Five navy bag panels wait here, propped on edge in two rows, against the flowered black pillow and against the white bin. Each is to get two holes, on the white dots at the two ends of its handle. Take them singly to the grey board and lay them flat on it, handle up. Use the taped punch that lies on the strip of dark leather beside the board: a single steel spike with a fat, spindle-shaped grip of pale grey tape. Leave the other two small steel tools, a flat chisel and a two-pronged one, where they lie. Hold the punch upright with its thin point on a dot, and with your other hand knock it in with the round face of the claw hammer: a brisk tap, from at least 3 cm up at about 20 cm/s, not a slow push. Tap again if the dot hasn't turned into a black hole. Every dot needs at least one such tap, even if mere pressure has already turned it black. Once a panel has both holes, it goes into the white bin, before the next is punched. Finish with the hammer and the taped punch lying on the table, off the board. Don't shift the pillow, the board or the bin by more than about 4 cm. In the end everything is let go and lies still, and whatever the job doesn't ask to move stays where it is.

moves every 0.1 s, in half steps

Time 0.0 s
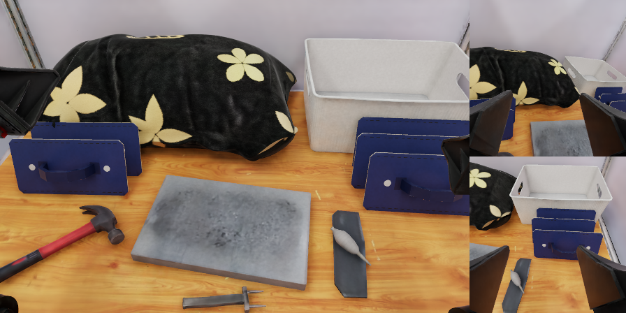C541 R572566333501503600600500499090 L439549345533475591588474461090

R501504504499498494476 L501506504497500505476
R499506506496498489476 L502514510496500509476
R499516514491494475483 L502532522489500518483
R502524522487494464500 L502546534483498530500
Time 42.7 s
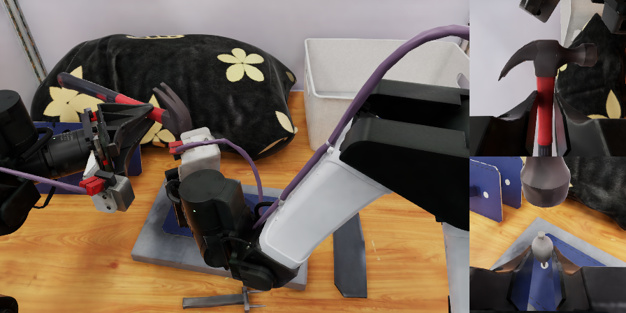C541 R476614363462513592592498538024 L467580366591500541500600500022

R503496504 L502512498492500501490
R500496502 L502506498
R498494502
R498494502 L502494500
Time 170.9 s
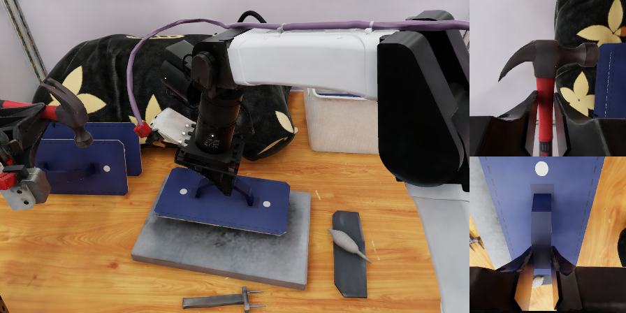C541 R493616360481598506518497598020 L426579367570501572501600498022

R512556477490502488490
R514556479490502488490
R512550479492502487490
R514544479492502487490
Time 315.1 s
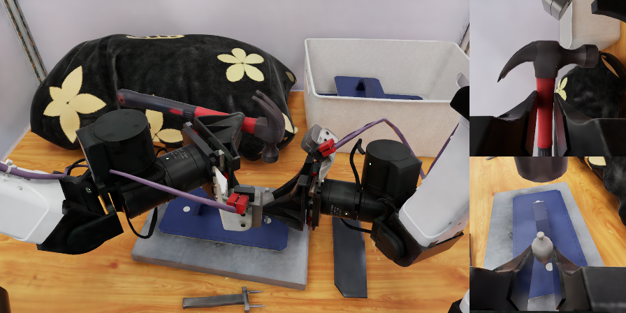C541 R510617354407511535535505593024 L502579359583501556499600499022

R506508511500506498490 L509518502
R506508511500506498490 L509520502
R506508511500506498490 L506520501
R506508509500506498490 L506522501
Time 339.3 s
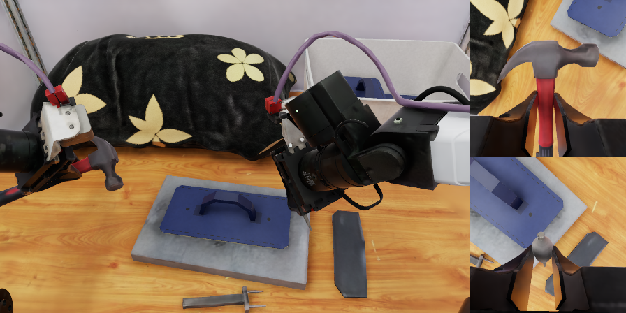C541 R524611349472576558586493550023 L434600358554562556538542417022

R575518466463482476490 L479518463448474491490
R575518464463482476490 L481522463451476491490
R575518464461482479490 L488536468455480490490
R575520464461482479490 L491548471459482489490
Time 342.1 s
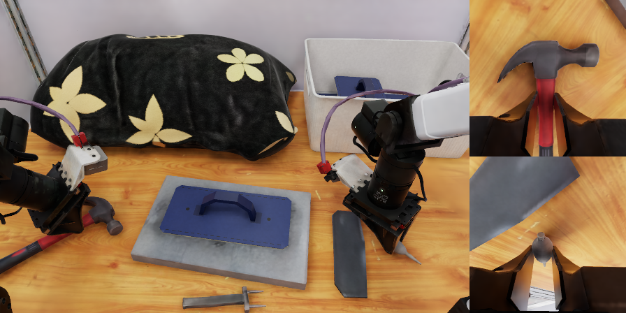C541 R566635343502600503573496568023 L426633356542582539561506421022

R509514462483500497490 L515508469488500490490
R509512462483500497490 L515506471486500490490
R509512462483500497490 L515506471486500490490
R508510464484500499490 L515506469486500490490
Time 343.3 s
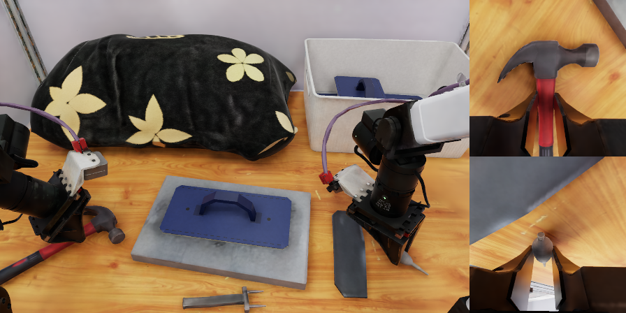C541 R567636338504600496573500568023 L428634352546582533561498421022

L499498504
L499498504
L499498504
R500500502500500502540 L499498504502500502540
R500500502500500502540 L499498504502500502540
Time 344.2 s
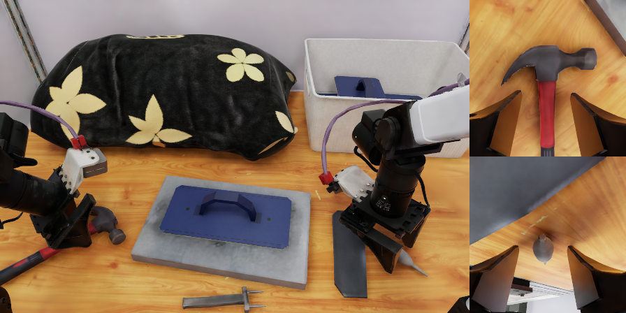C541 R567636338504600495573500569065 L429633352547581535561499421066

L493506495497498505500
R499498504 L493506495
L493506495
R498482502 L493502497
R498468502 L495498497
R491442506503498504500 L497488496
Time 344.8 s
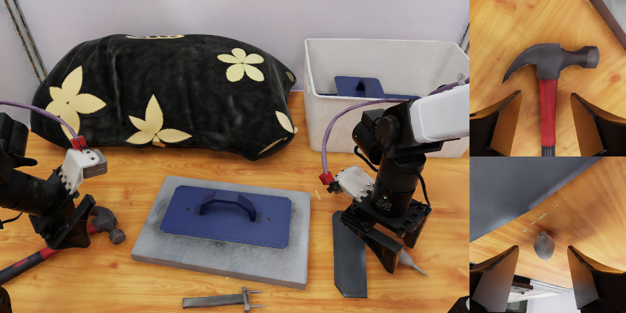C541 R567635338504600494573501569065 L428633352546582535561499421066

R482420512507496507500 L499480496
R459420518513490514500 L498464500
R438432518514484522500 L497452505
R420454517513480526500 L497440505
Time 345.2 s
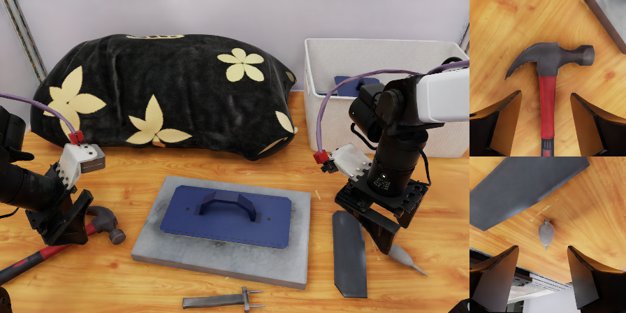C541 R562626341499600499569501572065 L428629352546582535561499421066

R412466516512480530500 L496438501
R407468523516480532500 L495434495
R404466530519480535500 L495434493
R403464534521480537500 L494432489
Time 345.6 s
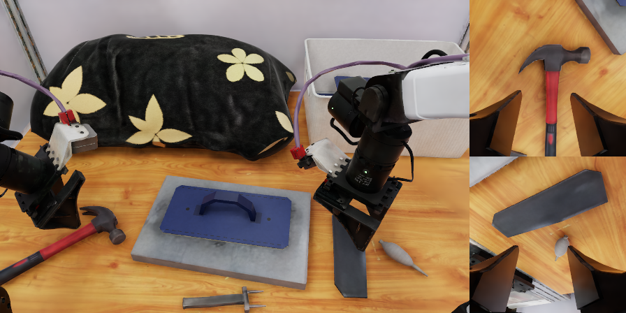C541 R550623342488599500560507580065 L427620354545582536562500422066

R398464543525480538500 L494432489
R393462548528480540500 L492434487
R391460551528478540500 L494436487496504499500
R389458551528478542500 L495442487496504499500
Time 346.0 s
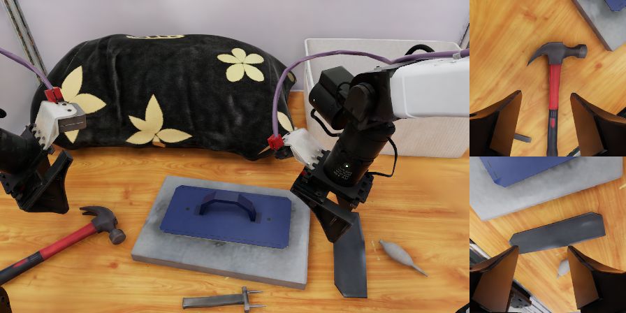C541 R538621345474596505550509586065 L425610354544582536563500422066

R389458551526478542500 L497446486495504497500
R389462549526476542500 L500454488497504496500
R387464550526474542500 L502460489497504496500
R385464550526474540500 L504470491497506496500
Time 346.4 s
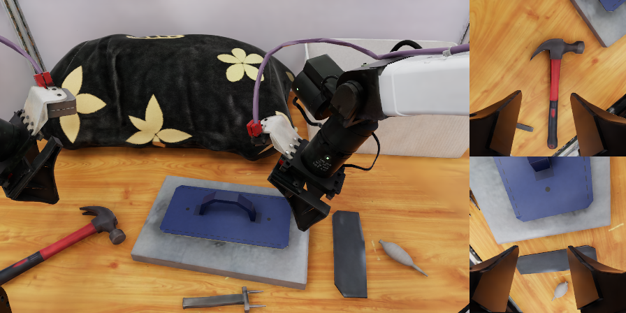C541 R527618348461592509541509591065 L423605353544583536563500423066

R385462550526474542500 L507474493497506496500
R387460550526474542500 L507482495499504496500
R397460548524476540500 L507488497499504496500
R410462543523480534500 L507492497
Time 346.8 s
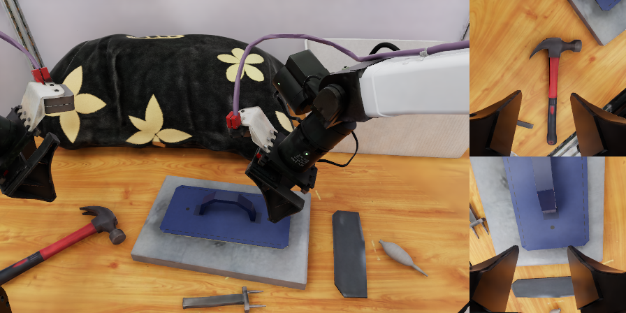C541 R513617353447584509529508595065 L423603353544583535563499422066

R420468539520482531500 L506492499
R429474532519484527500 L506492499
R436476528517486525500 L506492501
R442476527517488523500 L506492501
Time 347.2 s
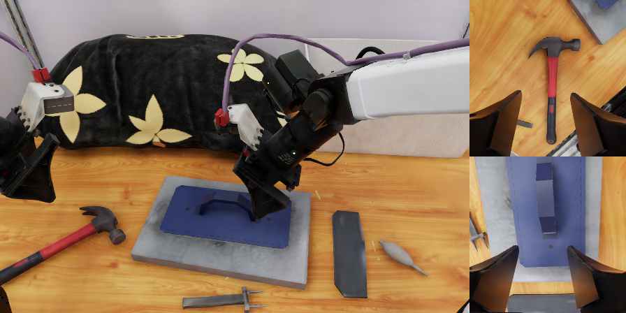C541 R507617355441580509524506597065 L423602352544583534562499422066

R448476526517490523500 L507492503
R456476525514490520500 L506494501
R457482522513492518500 L504498501
R459488518512492518500
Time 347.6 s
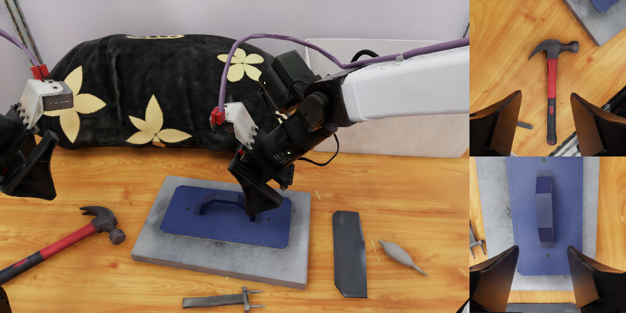C541 R504617356438578510522505597065 L424601353545582534562499421066

R459488518513492518500
R464486515511492516500
R472488511509492515500
R475490509506494513500
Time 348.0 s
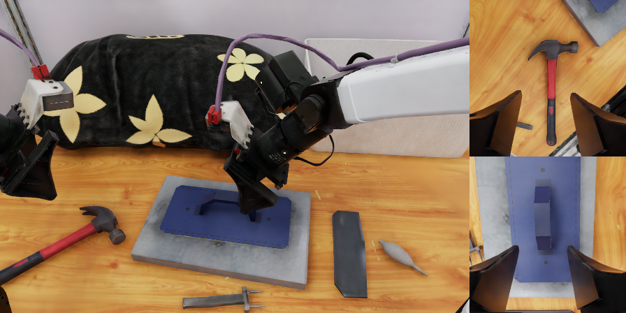C541 R501617357436576511520504598065 L424601353546582534562499421066

R477490506506494511500
R479488508508494511500
R481488508508496511500
R483490505506496509500
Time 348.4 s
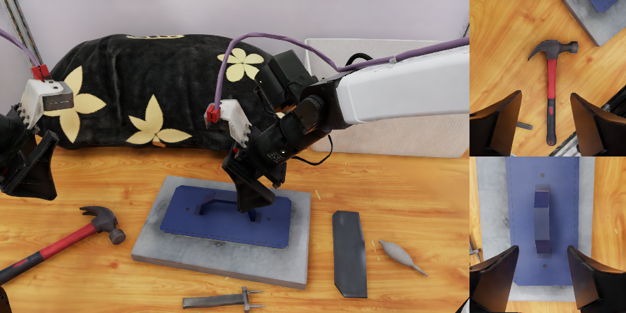C541 R500616358433574511519502598065 L424601353546582534562498421066

R488494502503496507500
R494496499
hold
hold
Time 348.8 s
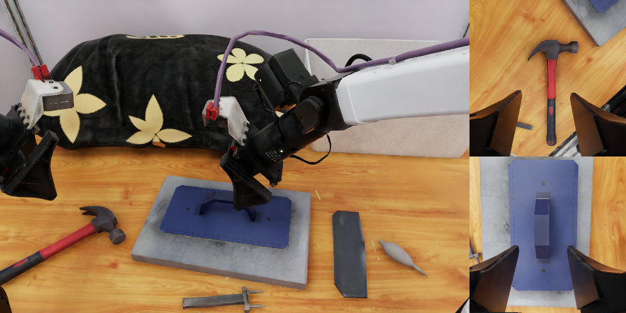C541 R498615359431572511518502598065 L424602353546582534562498421066

R504502497
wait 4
R498504502
R495508505
R483518509
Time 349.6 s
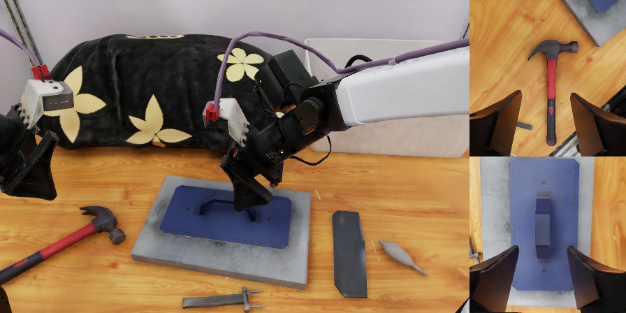C541 R498616358431572511517502598065 L424601353546582534562498421066

R474526511500498498500
R474524511
R472518513
R473504517507502503500
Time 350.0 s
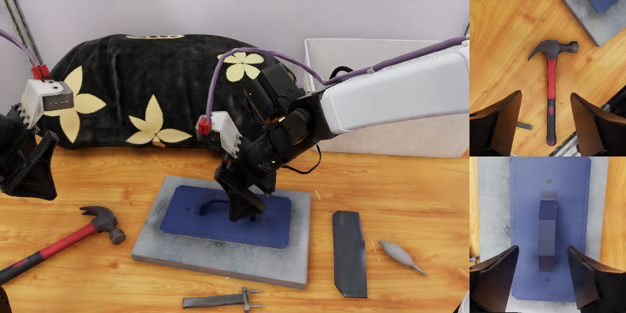C541 R496621357433574507515505599065 L424601353546582534562498421066

R471500520507504503500
R473500519507504503500
R477504520504506501500
R479504520504506501500
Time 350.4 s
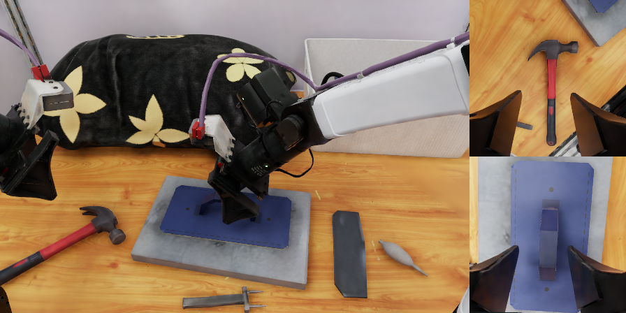C541 R493623357432573507513503599065 L424601353546582534562498421066

R479504518504506501500
R481500518504506501500
R485496517504508501500
R489494518504508501500
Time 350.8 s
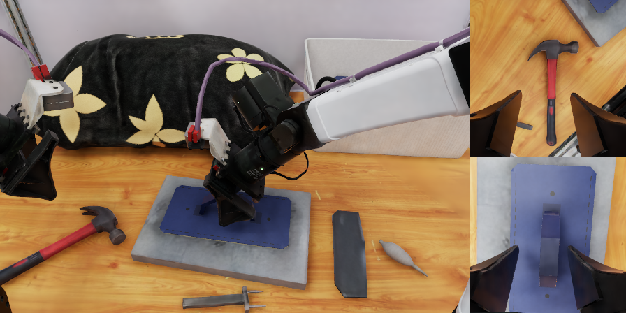C541 R491624357431572507513503599065 L424601353546582534562499421066

R493492520504508499500
R493494518504508499500
R495494517504506499500
R495494515504506499500
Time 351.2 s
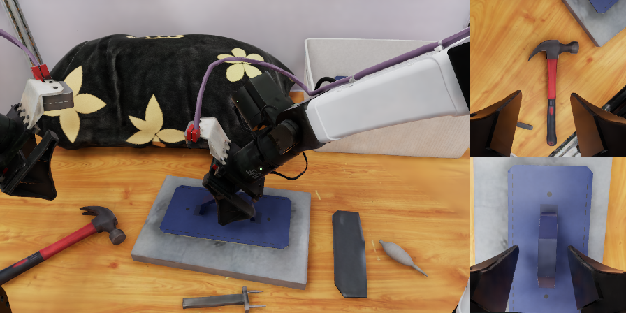C541 R491624358432573508515502599065 L424601353546582534562499421066

R494492513
R494492509
R495494505
hold
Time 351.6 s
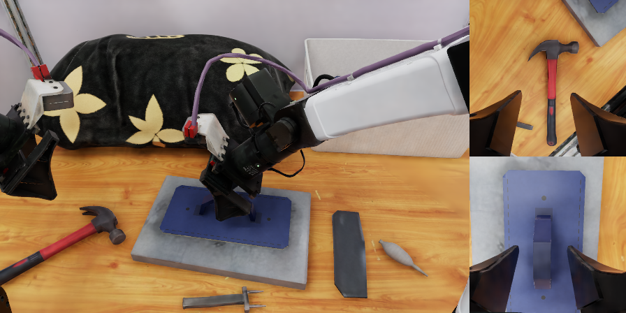C541 R490623359432572511517501599065 L424601353546582534562499421066

hold
hold
R500500500498498500460
R502500500498498500460
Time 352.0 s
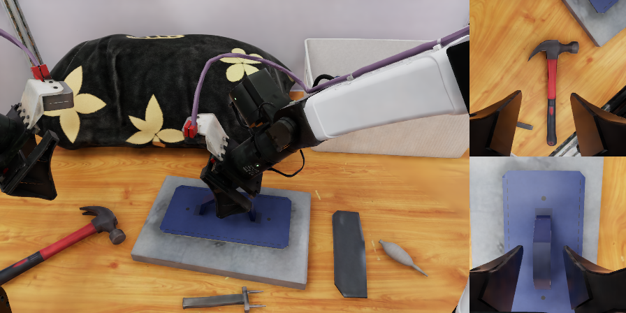C541 R490623360432572511517501599040 L424601353546582534562499421066

R502500498498498500460
R503502495498498500473
R503502495498498500477
R503502495498500500481
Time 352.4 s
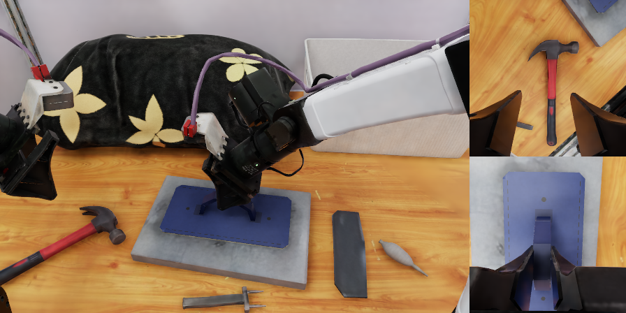C541 R490623360432572511516501599020 L424601353546582534562499421066

R503502495498498500481
R501502494498498500481
R505492495
R509484494
R519458492
R531434492
R539410493
R540390499
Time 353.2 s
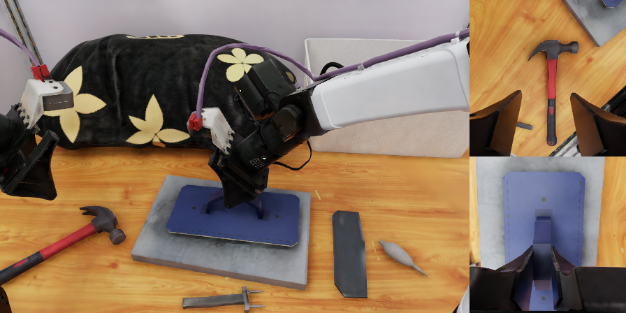C541 R494618359433574508516504599020 L424601353546582534562499421066

R531396502507500505490
R524418498505498503490
R519450492
R513470492
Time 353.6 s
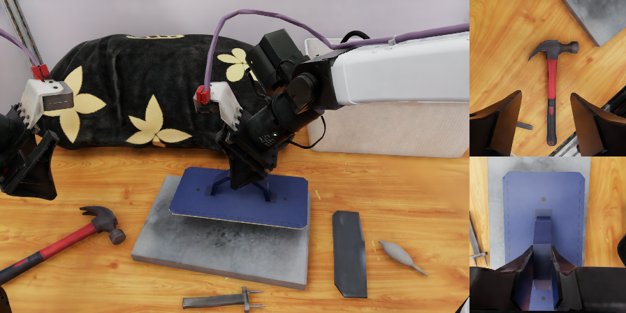C541 R496609359432573509516503599020 L424601353546582534562499421066

R509476496
R504474501505500503490
R503472506507500505490
R503470506507500505490
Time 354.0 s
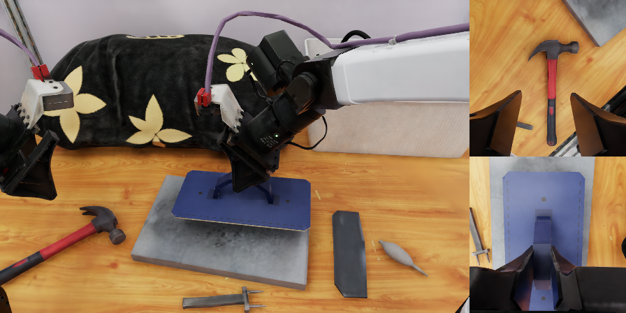C541 R497610358433574508516504599020 L424601353546582534562499421066

R501472506507500505490
R501476504505500505490
R499484504
R498496502
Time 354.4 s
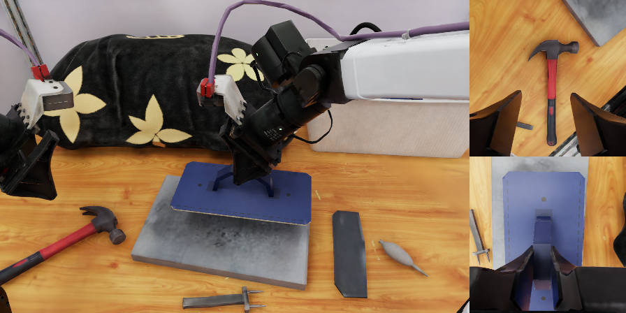C541 R497606359431572510516502599020 L424601353546582534562499421066

hold
R500504500
R500504500
R500504500
R500504500
R500504500
R500504500
R500504500
R500504500
R500504500
R500504500
R500504500
R500504500
R500504500
R500504500
R508500501500502500490
R518496499502506500490
R542488498502512502490
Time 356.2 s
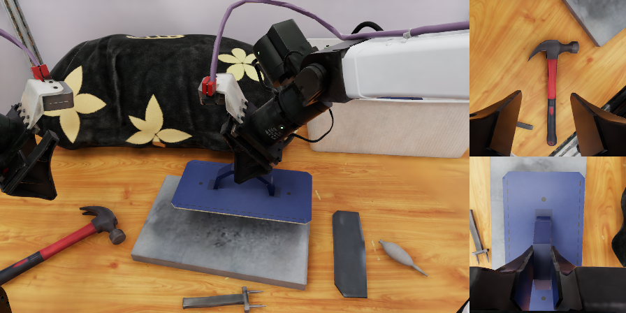C541 R498606359431572511517502599020 L424601353546582534562499421066

R564480496505518503490
R584470492507524503490
R590462491509528504490
R590464489507528505490
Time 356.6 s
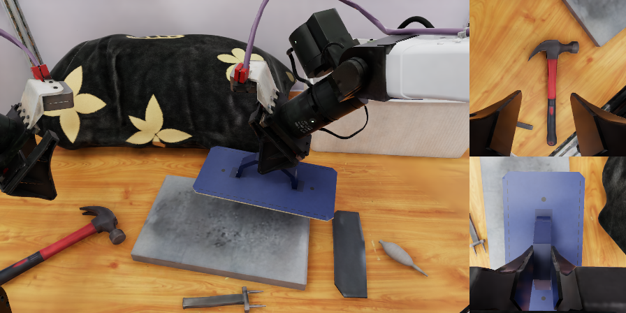C541 R508601360431569520526498597020 L424601353546582534562499421066

R593474487503530504490
R595482486500530502490
R593484485498528500490
R590484483498528502490
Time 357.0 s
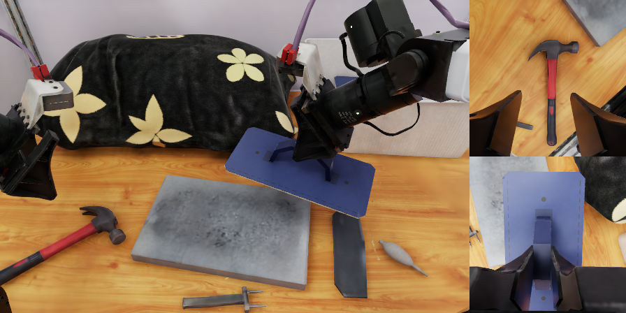C541 R524594361433566535542494591020 L424601353546582534562499421066

R588484482498526502490
R588486480498526502490
R585486478499524504490
R585488478499522504490
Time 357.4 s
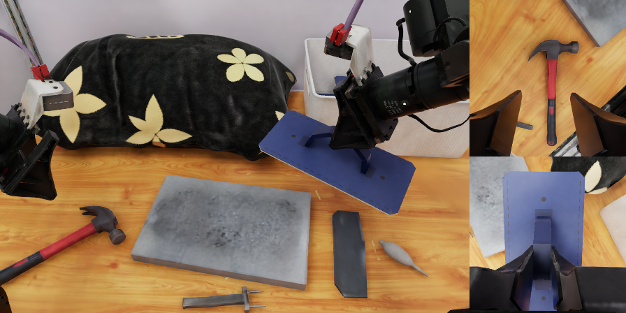C541 R537588361438563546555493584020 L424601353546582534562499421066

R583490476499522504490
R581490477499520504490
R578488479501520504490
R572486491501520504490
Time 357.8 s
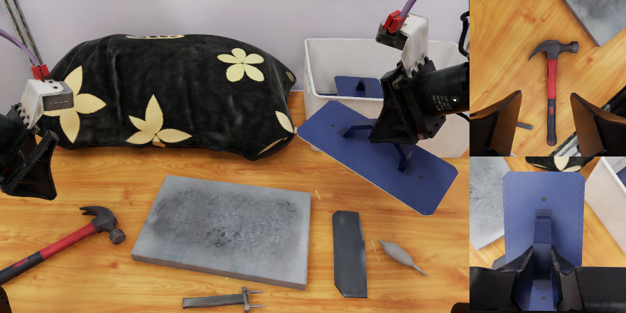C541 R553584361445561557568493573020 L424601353546582534562499421066

R564482504503520506490
R552478529505520505490
R546474552507522505490
R544476571509524506490
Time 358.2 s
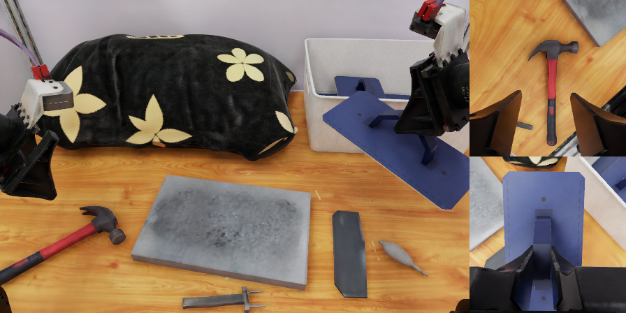C541 R562582364451559564576494564020 L424601353546582534562499421066

R546478585509528506490
R552476592511532506490
R555470598513534506490
R559466601515538503490
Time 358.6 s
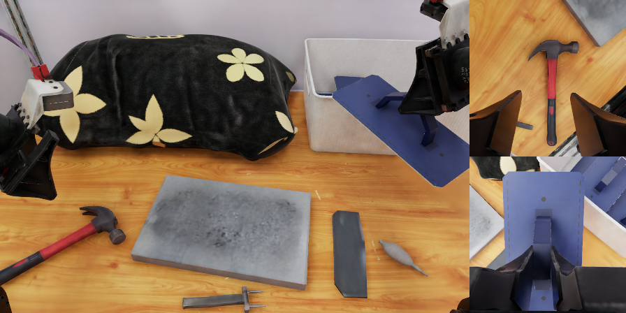C541 R568581375456556570584496555020 L424601353546582534562499421066

R561466600515540503490
R563466600517540503490
R565466600517542503490
R567466599517542503490
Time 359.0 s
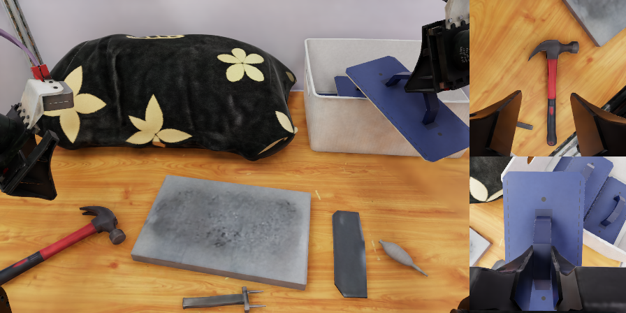C541 R575579388467553578591497541020 L424601353546582534562499421066

R567464599517542503490
R567460599517542503490
R569460599517544503490
R569460599517544503490
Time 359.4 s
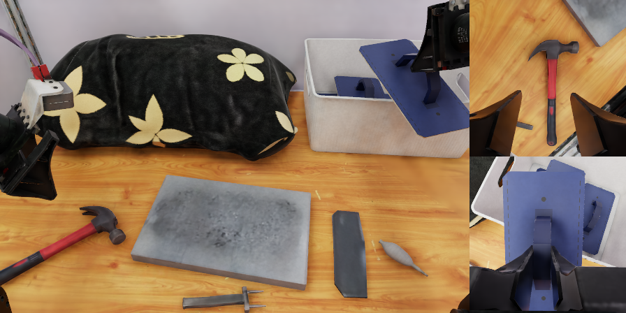C541 R582576401478550584597498526020 L424601353546582534562499421066

R569460597517544503490
R569462595517544503490
R569462595517544503490
R568460593519544503490
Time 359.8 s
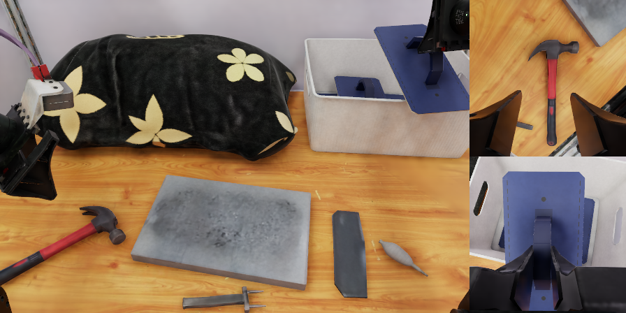C541 R589574412490548587599499512020 L424601353546582534562499421066

R566460593518542501490
R556464595516536501490
R547466599514530501490
R535472599512522500490
